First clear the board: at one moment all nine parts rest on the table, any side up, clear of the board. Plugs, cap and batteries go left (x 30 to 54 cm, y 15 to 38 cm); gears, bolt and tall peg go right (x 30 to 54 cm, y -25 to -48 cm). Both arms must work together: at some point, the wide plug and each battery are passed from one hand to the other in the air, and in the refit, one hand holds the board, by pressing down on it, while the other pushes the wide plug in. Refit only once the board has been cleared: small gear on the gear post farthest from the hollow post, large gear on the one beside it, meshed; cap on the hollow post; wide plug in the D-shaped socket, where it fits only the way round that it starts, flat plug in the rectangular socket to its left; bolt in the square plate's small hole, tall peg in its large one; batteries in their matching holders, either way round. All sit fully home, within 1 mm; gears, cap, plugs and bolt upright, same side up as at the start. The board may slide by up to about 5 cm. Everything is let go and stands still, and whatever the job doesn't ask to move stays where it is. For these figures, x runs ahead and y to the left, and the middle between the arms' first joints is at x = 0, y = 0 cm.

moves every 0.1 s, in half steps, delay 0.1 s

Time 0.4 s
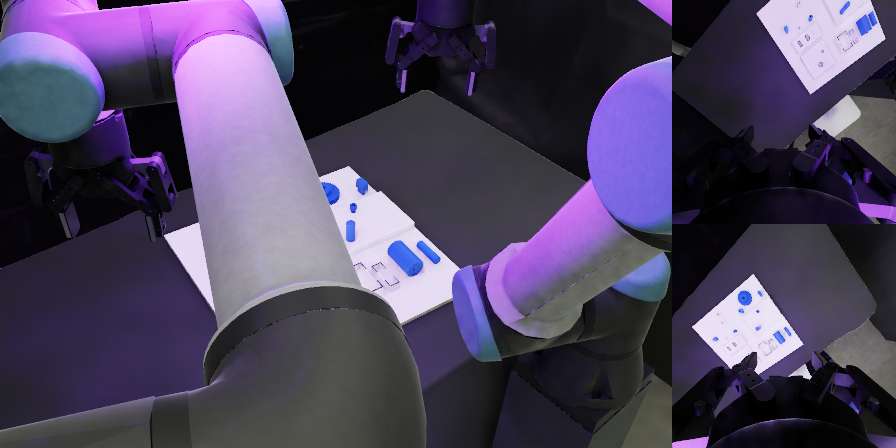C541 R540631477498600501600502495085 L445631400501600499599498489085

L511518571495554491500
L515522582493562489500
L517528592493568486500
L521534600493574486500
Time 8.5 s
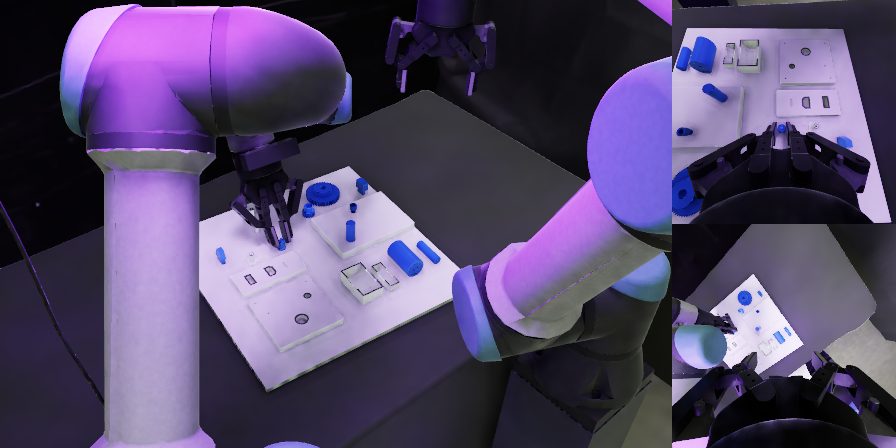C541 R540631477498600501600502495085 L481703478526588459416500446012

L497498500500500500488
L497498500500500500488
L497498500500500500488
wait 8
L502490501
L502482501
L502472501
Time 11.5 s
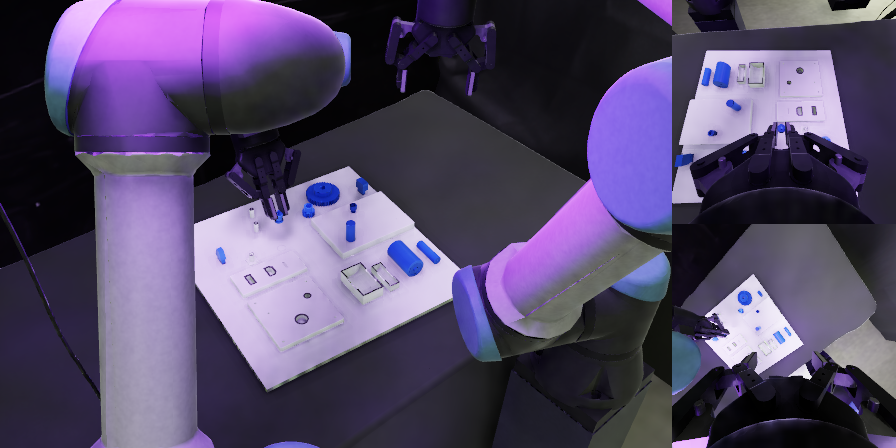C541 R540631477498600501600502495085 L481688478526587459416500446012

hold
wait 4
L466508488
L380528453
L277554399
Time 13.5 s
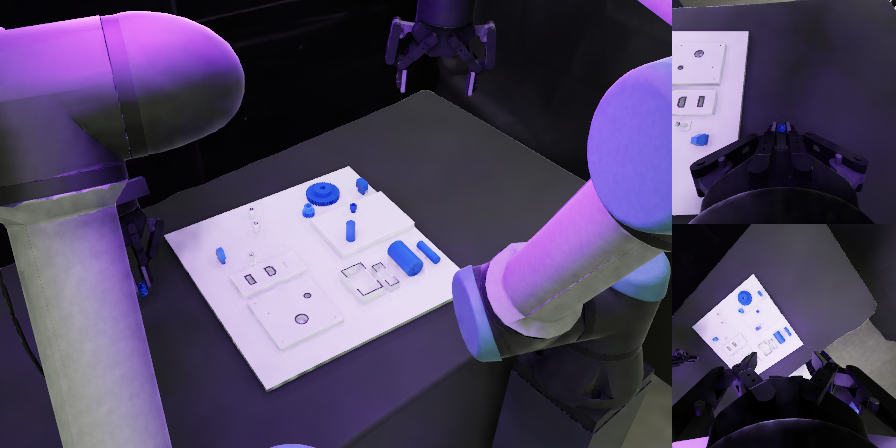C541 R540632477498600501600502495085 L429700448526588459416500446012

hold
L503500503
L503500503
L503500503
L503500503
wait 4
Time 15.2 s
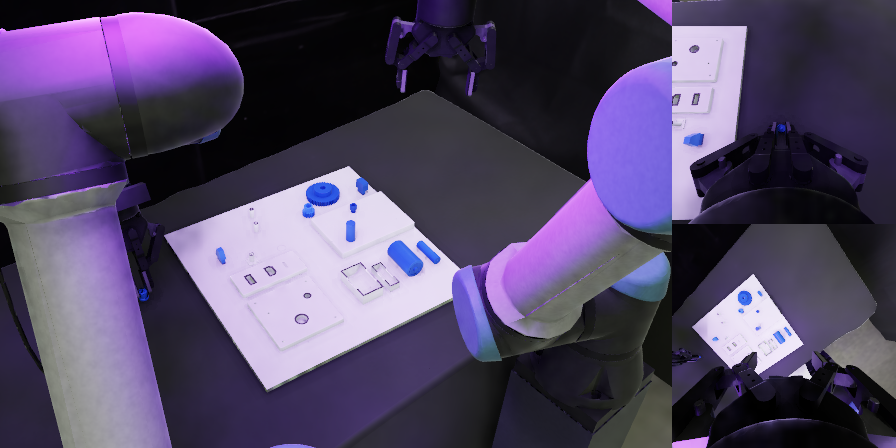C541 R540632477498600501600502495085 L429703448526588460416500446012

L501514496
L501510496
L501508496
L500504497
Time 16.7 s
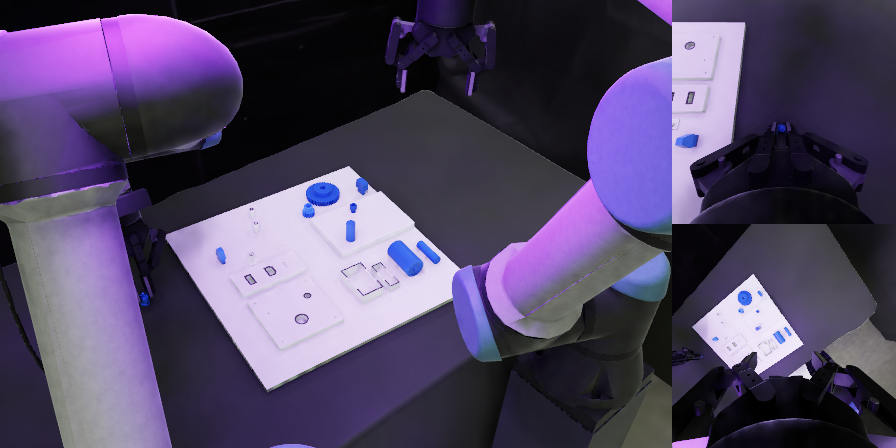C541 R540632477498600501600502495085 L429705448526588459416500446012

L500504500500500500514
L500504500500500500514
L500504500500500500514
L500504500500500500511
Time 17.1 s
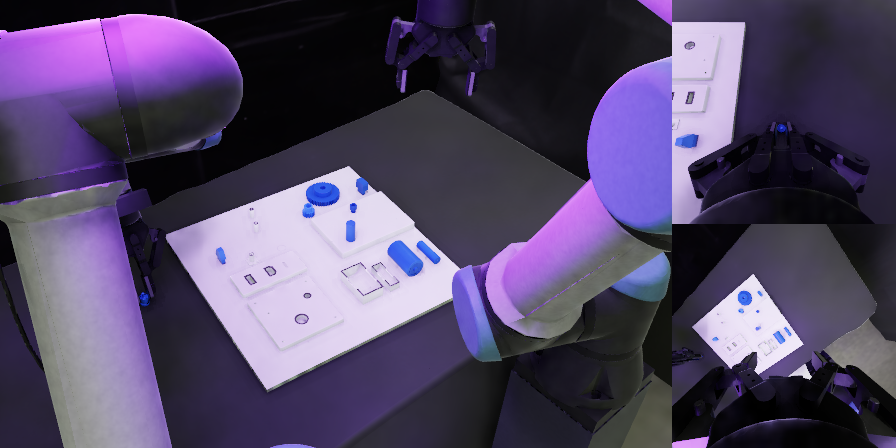C541 R540632477498600501600502495085 L429705448526587459416500446026

hold
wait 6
L500490500
L500482500
L500474500
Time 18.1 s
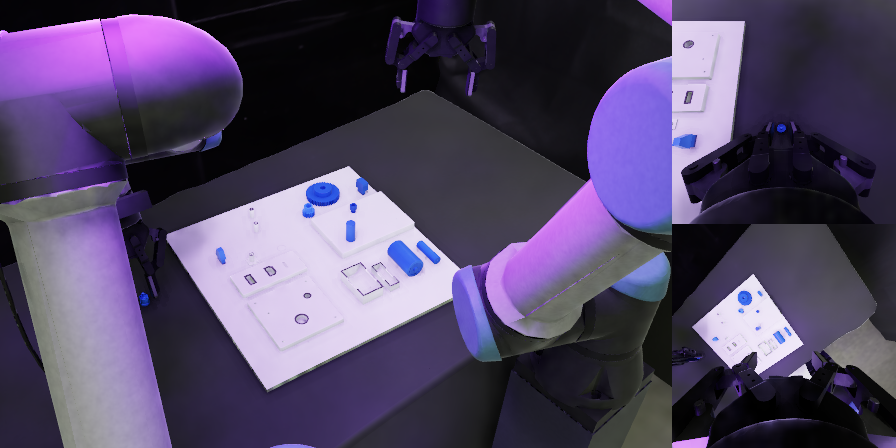C541 R540632477498600501600502495085 L429706447526587459416500446026

L499468502
L497462503
L497460503
L497466503
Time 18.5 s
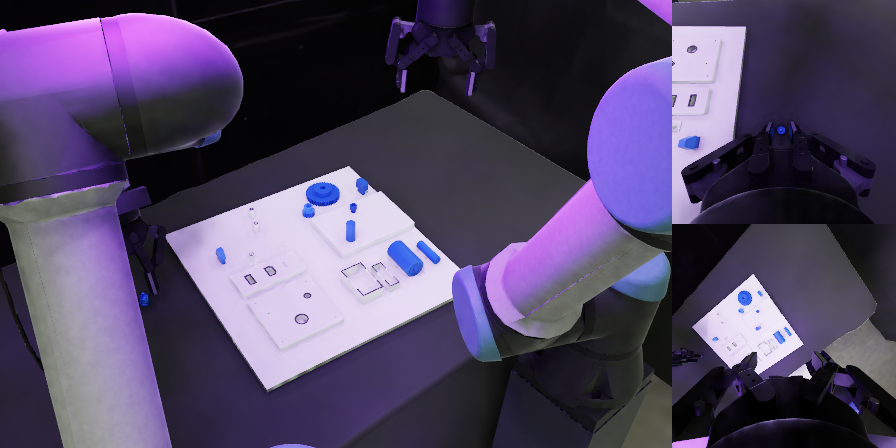C541 R540632477498600501600502495085 L429703447526587459416500446026

L497474503
L498482506
L498486506
L498490506
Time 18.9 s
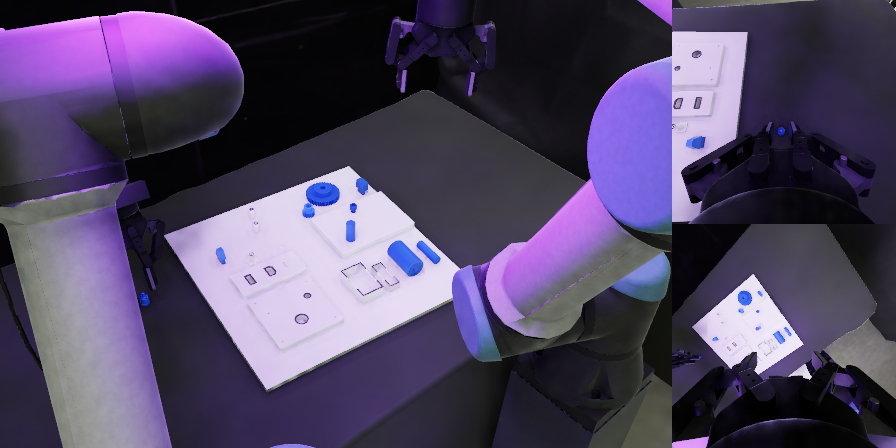C541 R540632477498600501600502495085 L429700447526587459416500446026

L499494504
hold
hold
hold
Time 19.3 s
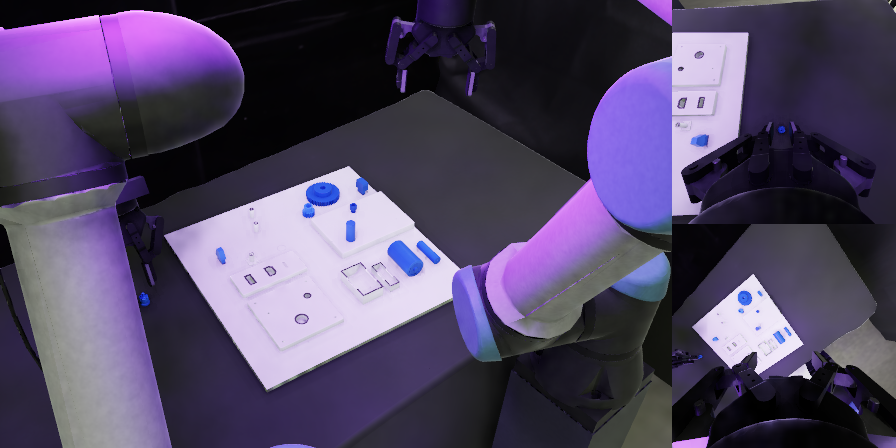C541 R540632477498600501600502495085 L429699448526588459416500446026

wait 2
L552494550
L658474638500496500500
L656474634
L697468654
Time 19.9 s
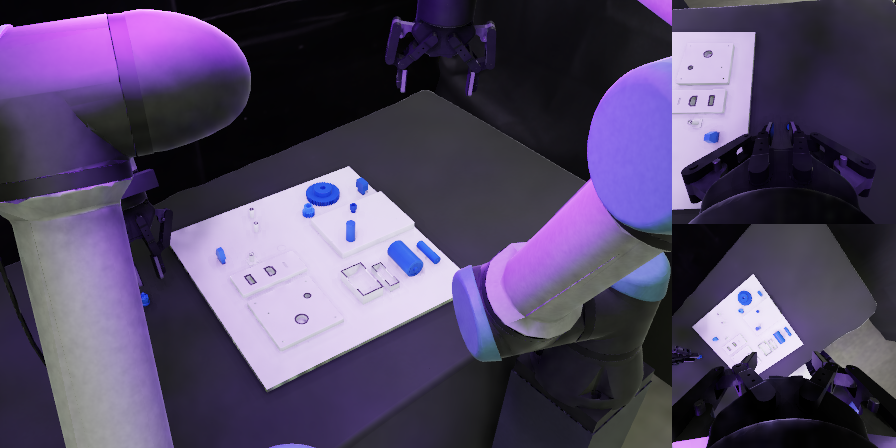C541 R540632477498600501600502495085 L438697456526588460416500446026

L651478609
L608488573
L565496541
L533502520
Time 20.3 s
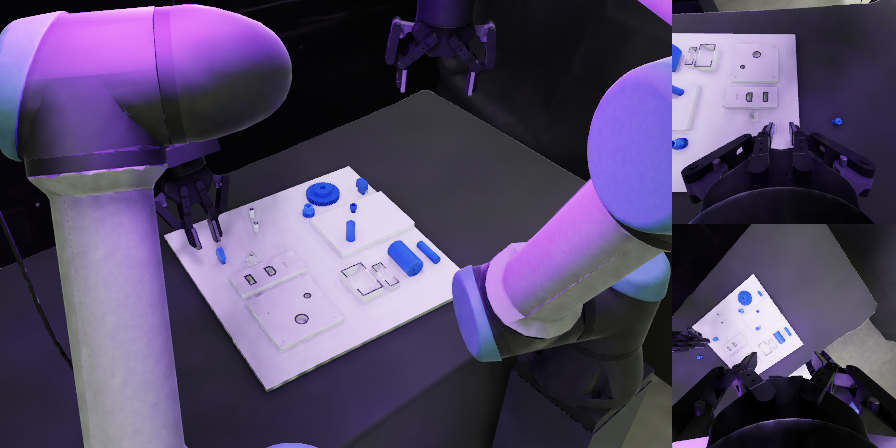C541 R540632477498600501600502495085 L455694469527588461416501445026

L516504508
L509506502
L506506499
L501504498
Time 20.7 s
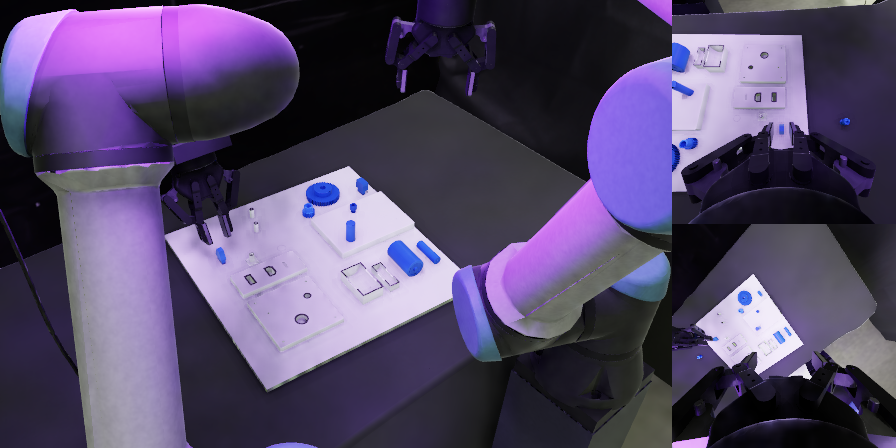C541 R540632477498600501600502495085 L457694470527588460417500445026

hold
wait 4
L498512499
L498538499500504500500
L498552499
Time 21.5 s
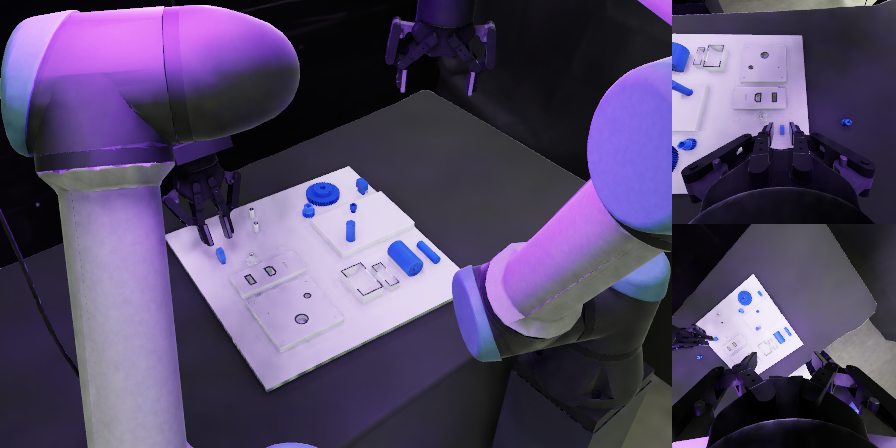C541 R540632477498600501600502495085 L457695470527588460417500445026

L500548497
L500536497
L501522496
L501514496
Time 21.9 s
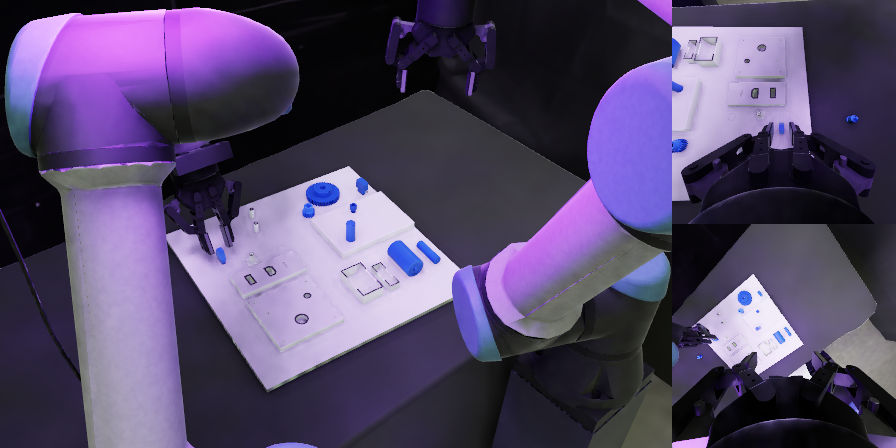C541 R540632477498600501600502495085 L456700470526588460416501446026

L503508497
L503506497
L501504498
hold
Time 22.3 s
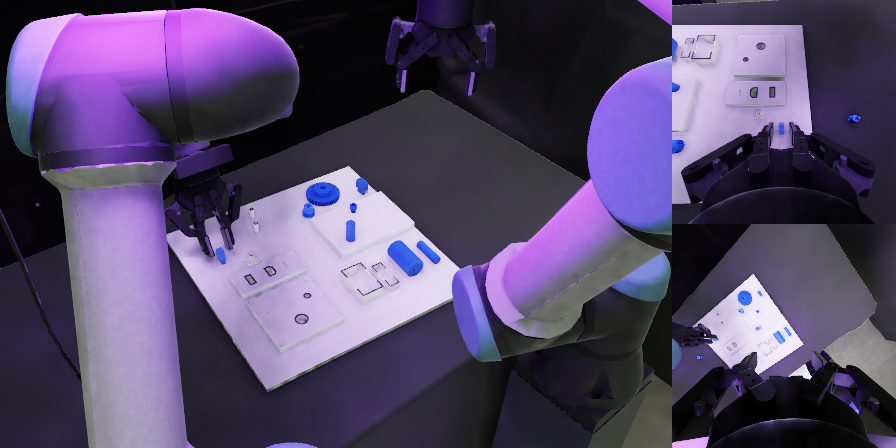C541 R540632477498600501600502495085 L457701470526588459416500446026

hold
hold
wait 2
L500498500500502500474
L500498500500502500474
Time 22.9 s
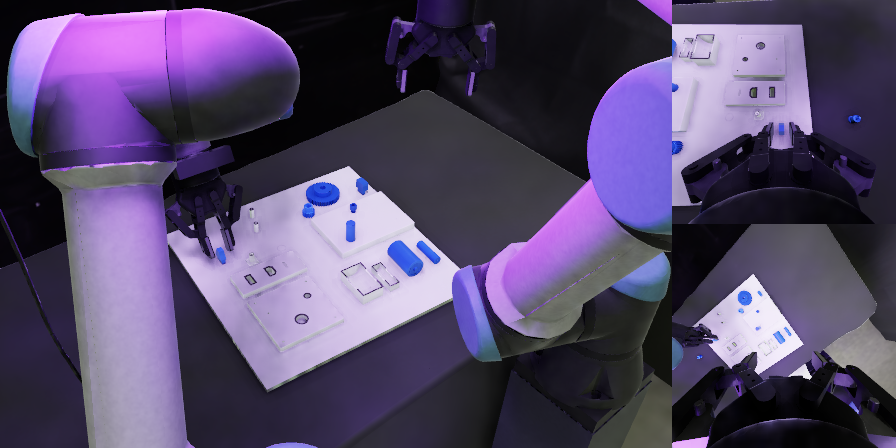C541 R540632477498600501600502495085 L457701470526588459416500446026

L500498500500502500474
hold
L500498500502500501484
L500498500502500501491
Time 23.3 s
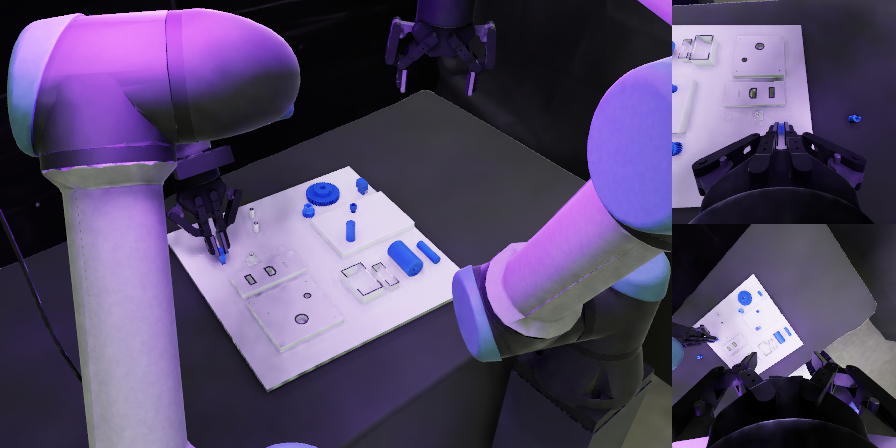C541 R540632477498600501600502495085 L457701470526587459415500447008

L499498502502500501491
L499498502500498500491
hold
hold
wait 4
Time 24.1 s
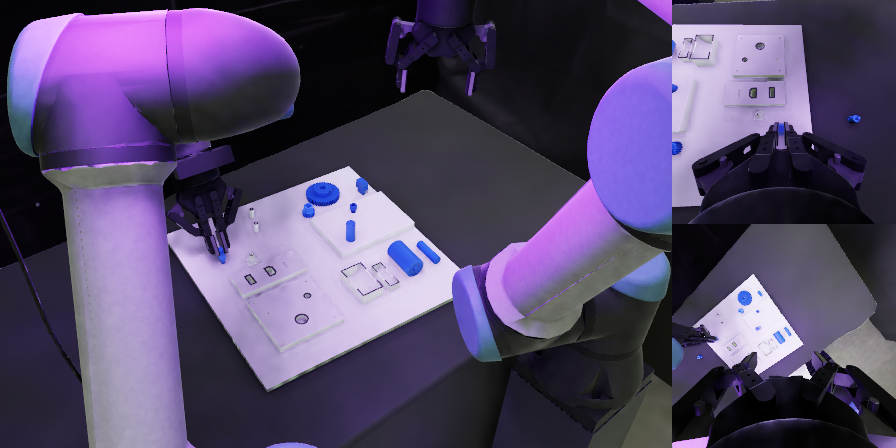C541 R540632477498600501600502495085 L457701470526587459416500446008

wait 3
L501494498
L501486498
L501478498
L502472501
L502466501
L500464503
L502470501
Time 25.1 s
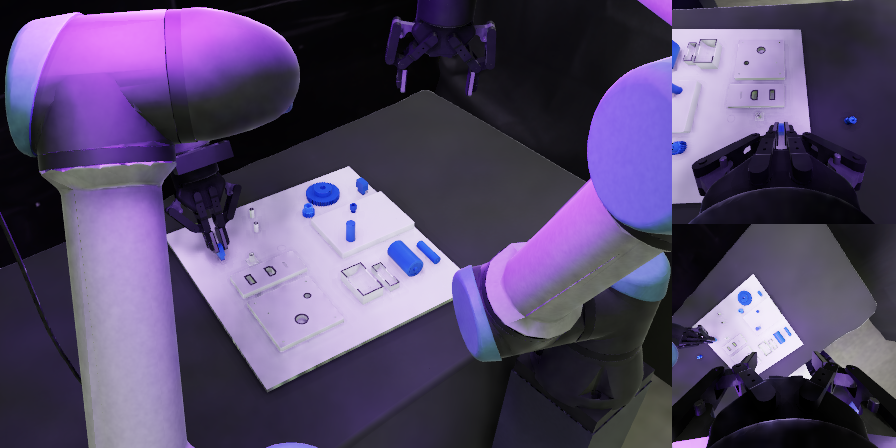C541 R540632477498600501600502495085 L457698470526587459416500446008

L502476501
L502484501
L502488501
L500492503
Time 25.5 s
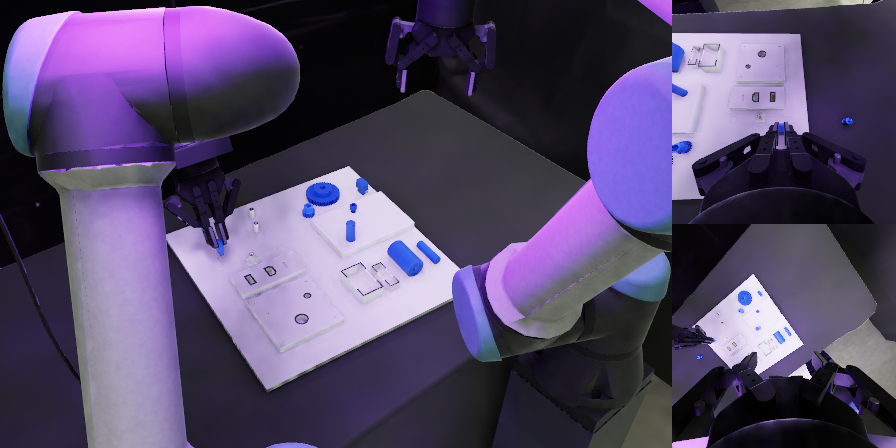C541 R540632477498600501600502495085 L457696470526587459416500446008

L500492503
L502496501
L500498500
hold
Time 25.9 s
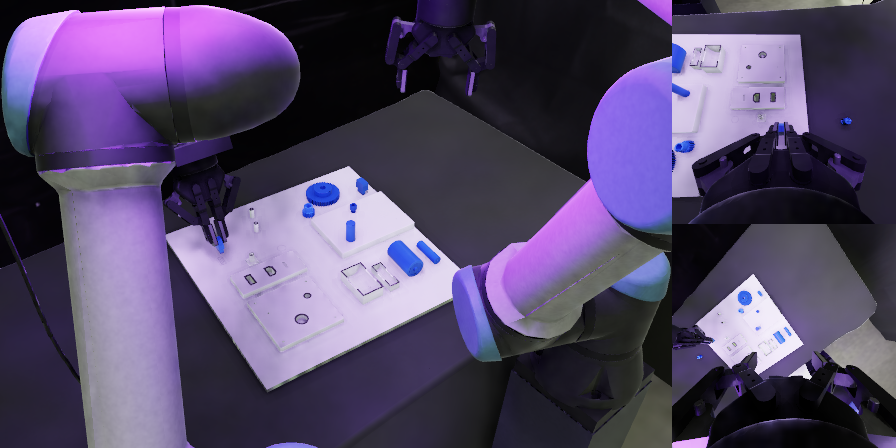C541 R540632477498600501600502495085 L457695470526587459416500446008

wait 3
L487506481
L453516435
L415528373
L387538313
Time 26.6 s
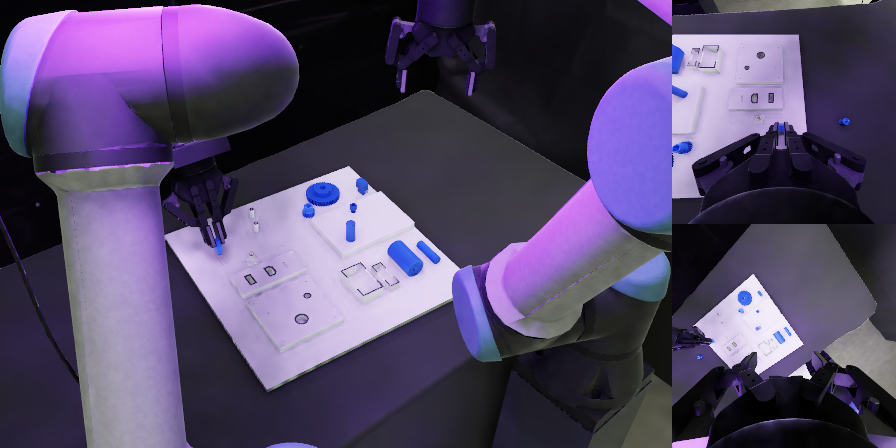C541 R540632477498600501600502495085 L454696466526588459416500446008

L383542284
L409534324
L433528354
L458518406
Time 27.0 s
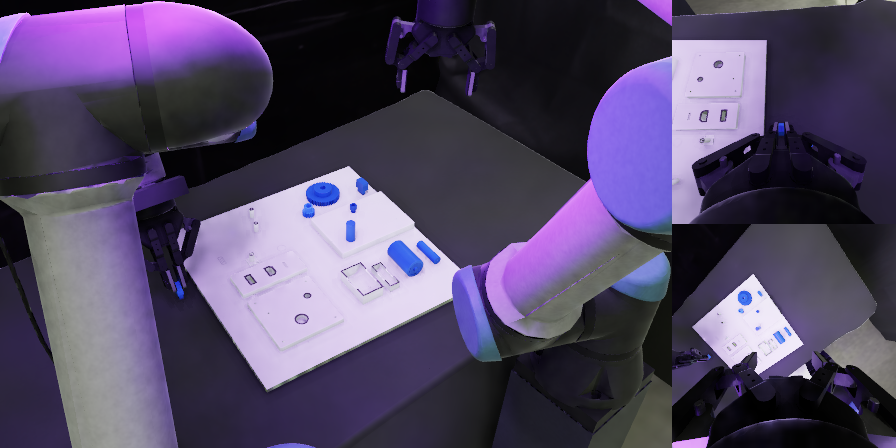C541 R540632477498600501600502495085 L441700444526588459416500446008

L476512441
L487506469
L493504484
L496502492
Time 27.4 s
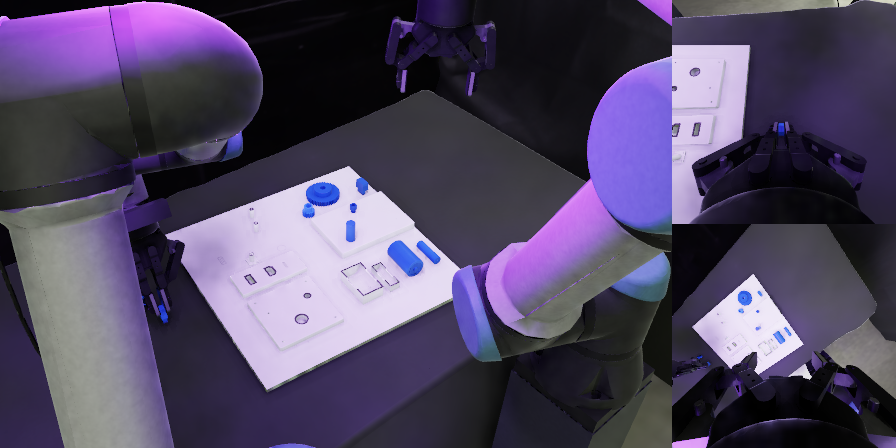C541 R540632477498600501600502495085 L438702437526588459416500446008

L497502495
L498500496
hold
hold
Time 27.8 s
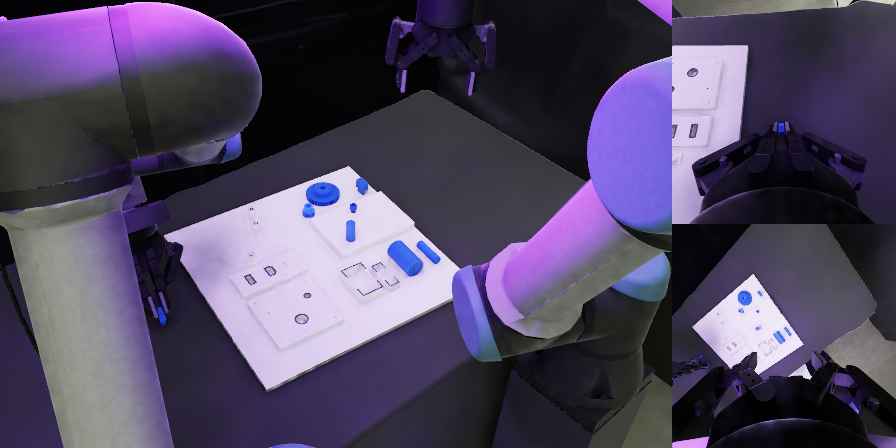C541 R540632477498600501600502495085 L438702437526588459416500446008

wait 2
L500504500
L500508500502498501491
L500508500
L500510500
L500508500
L502506501
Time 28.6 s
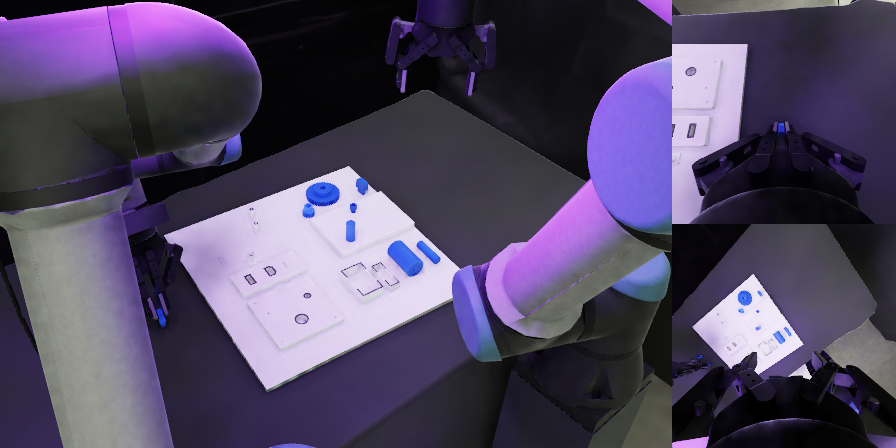C541 R540632477498600501600502495085 L438703437526588460416500446008

L502504501500500500514
L502502501500500500514
L500502500500500500514
L500502500500500500514
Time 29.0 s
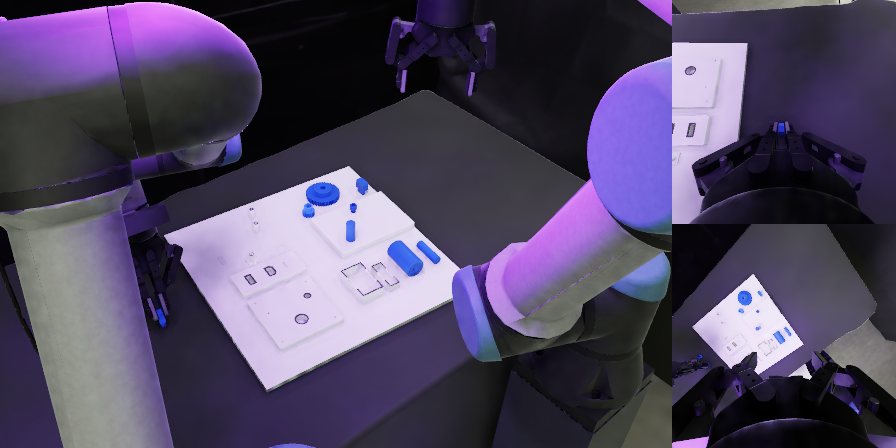C541 R540632477498600501600502495085 L438703437526588460416500446013

L500502500500500500509
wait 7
L501492498
L501486498
L500478500500500500521
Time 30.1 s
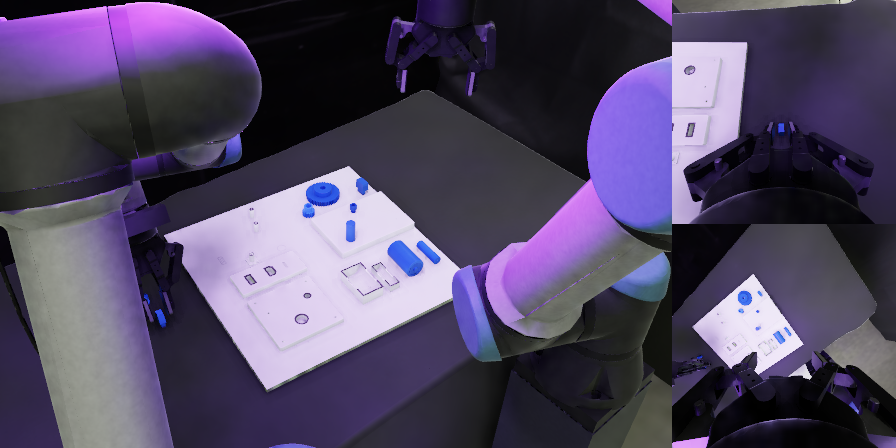C541 R540632477498600501600502495085 L438703436526588460416500446022

L502472501500500500521
L500466503500500500521
L499464504502500501521
L499468504502500501511
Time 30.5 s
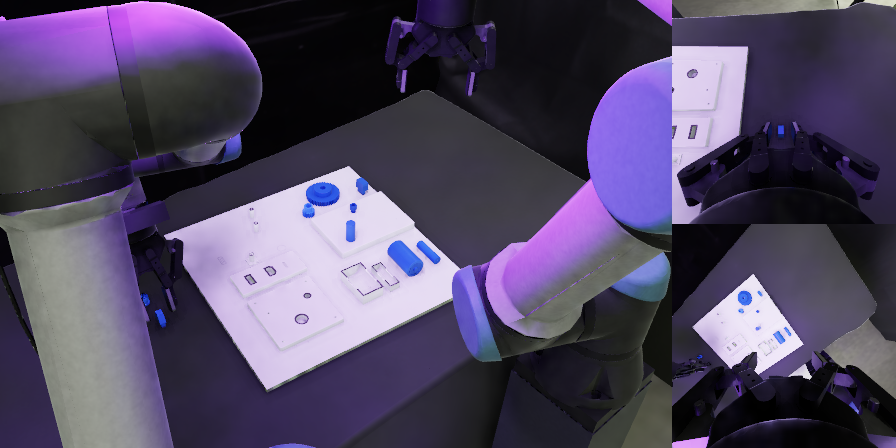C541 R540632477498600501600502495085 L438701436526588459416500446043

L499476504
L498482506
L498486506
L499488507
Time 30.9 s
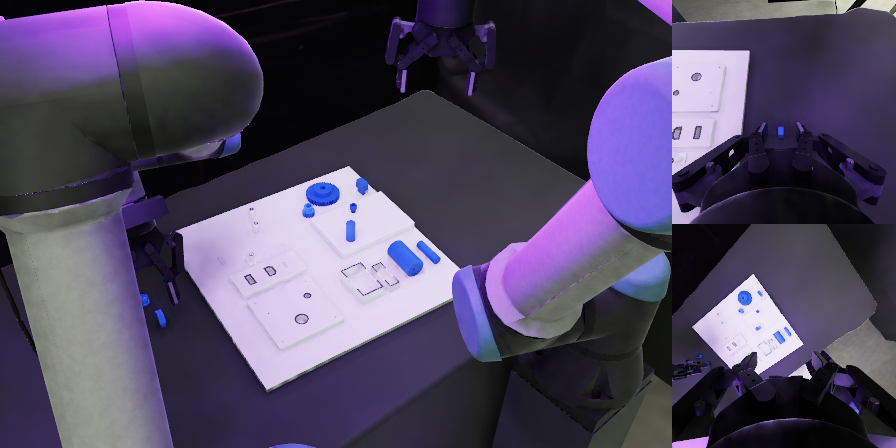C541 R540631477498600501600502495085 L438699436526588459416500446043

L499490507
L498492506
L499494504
L499496502
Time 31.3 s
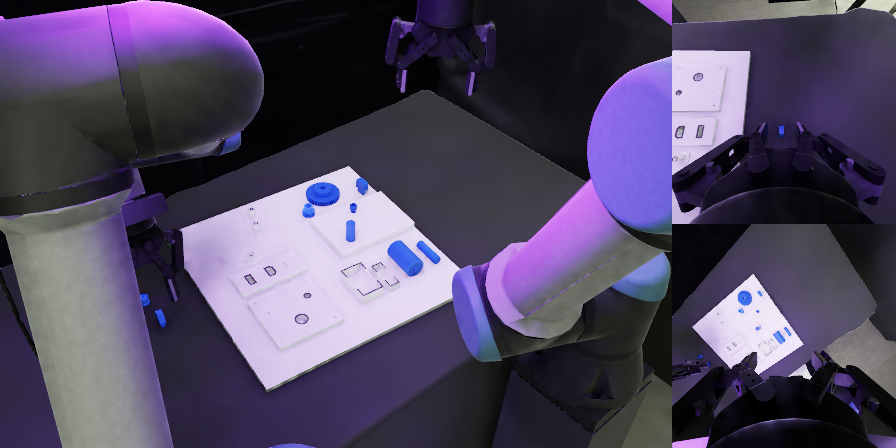C541 R540631477498600501600502495085 L438698436526588460416500446043

hold
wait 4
R496508505500498500500
R483530517500490500500
R465564536500480500500
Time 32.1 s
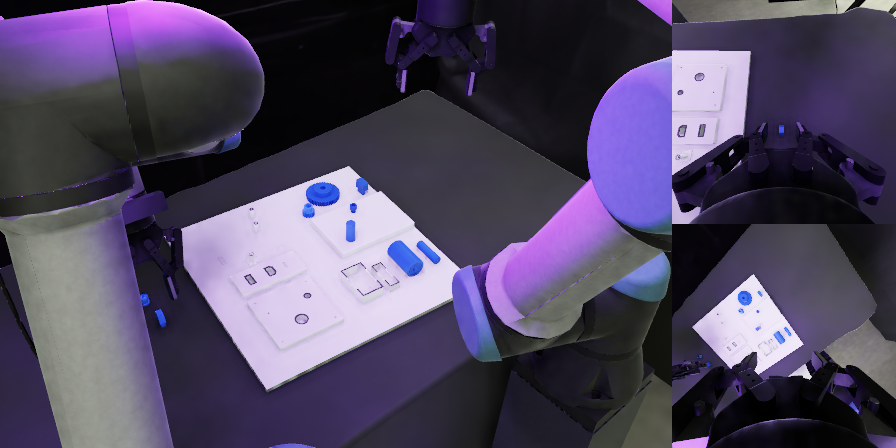C541 R539632477498600501600502495085 L438697437525588460416500446043

R442608551498468499500
R420652559498458499500
R403690555500448497500
R392720540500442497500
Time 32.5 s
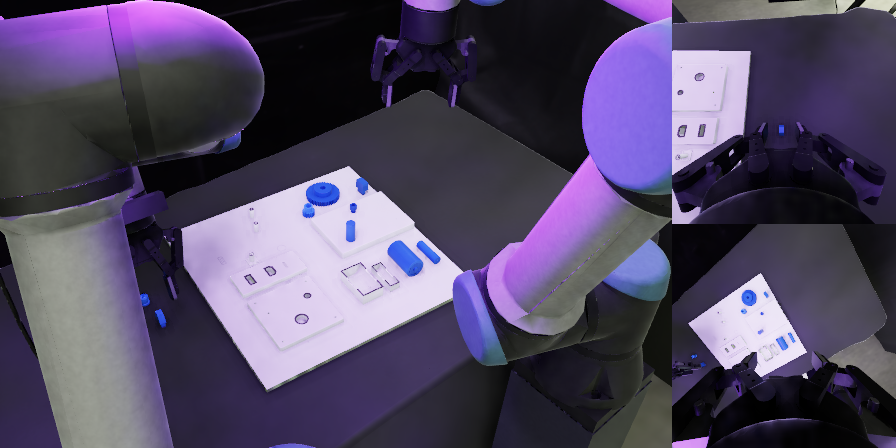C541 R532645484498600501600502509085 L438697437525588460416500446043

R388738519500438497500
R415688505500450497500
R422688485500450497500
R432682470500452497500
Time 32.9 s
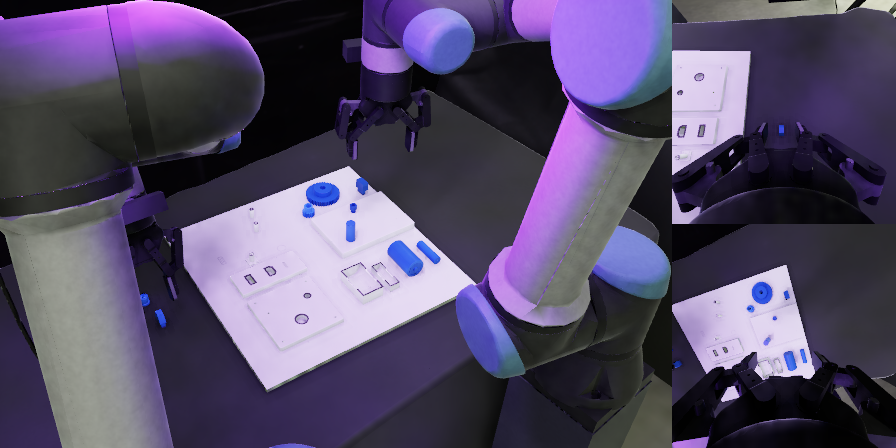C541 R520671487499600501595501532085 L438697437525588460416500446043

R438678459498454499500
R449660452498458499500
R462624458498466499500
R477584468498478499500
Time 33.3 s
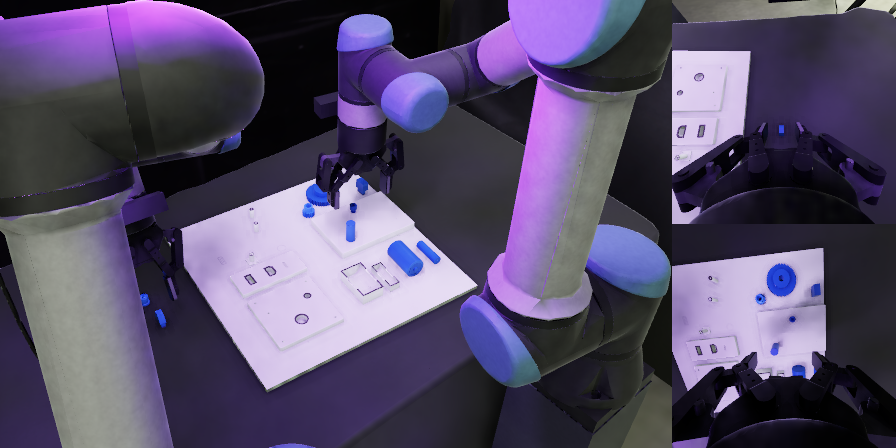C541 R513691483499600500587500549085 L438697436525588460416500446043

R487550479498486499500
R495528488498492499500
R498514493
R499508494
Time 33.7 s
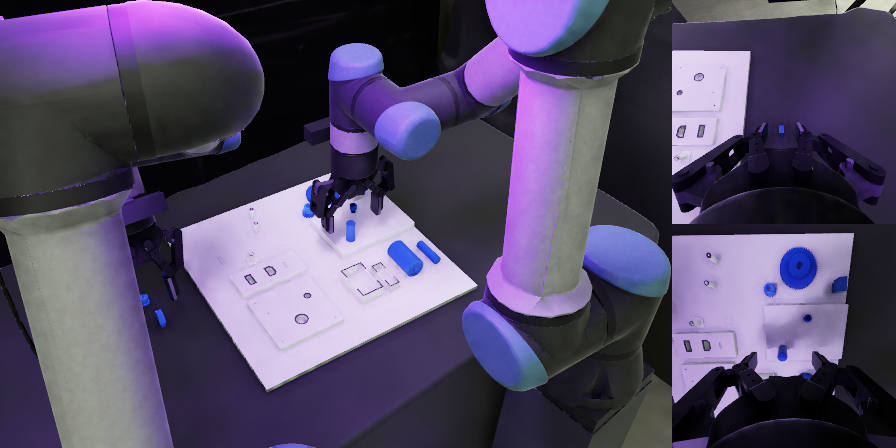C541 R511696480500600500584500553085 L438697436525588460416500446043

R501504496
R501504496
hold
hold
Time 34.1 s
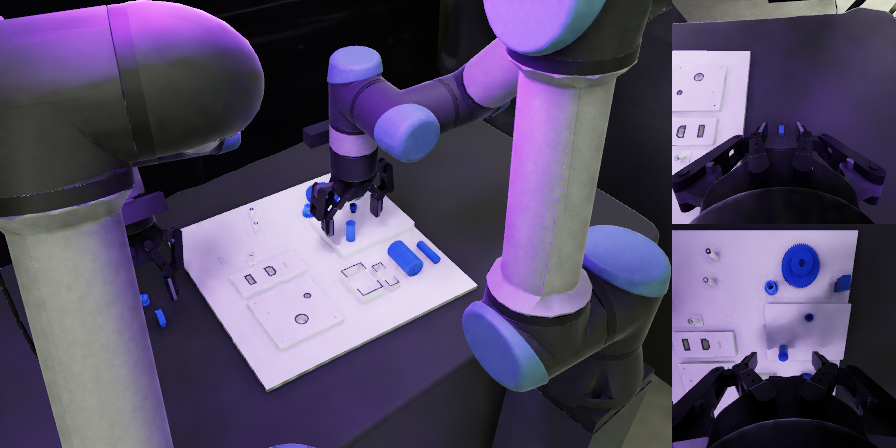C541 R511697480500600499584500554085 L438697436525588460416500446043

hold
hold
hold
R499498502500502500460
R499498502500502500460
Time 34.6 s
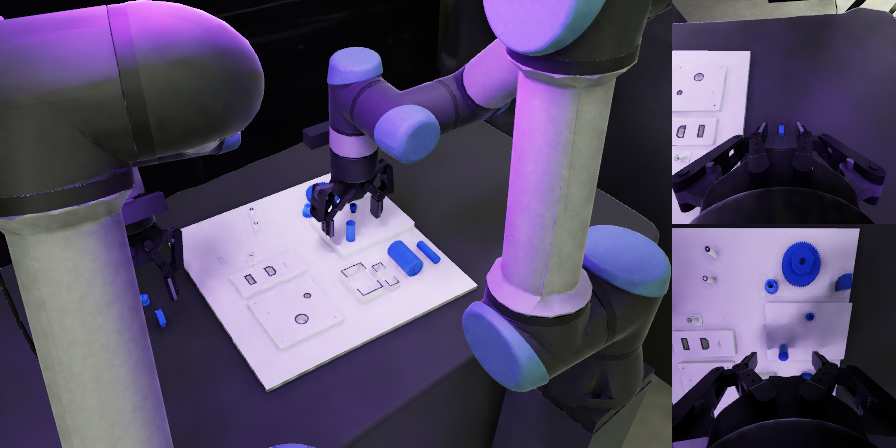C541 R511697480500600499584500554085 L438697436525588460416500446043

R499498502500502500460
hold
R499498502500500500460
R499498502500500500469
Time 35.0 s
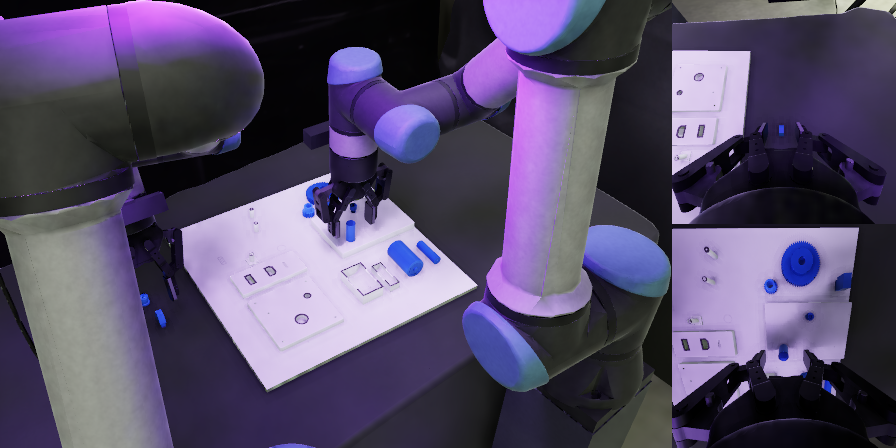C541 R511697480500600499585500553046 L438697436525588460416500446043

R499498502500500500482
R500500500500500500483
R500500500500500500492
hold
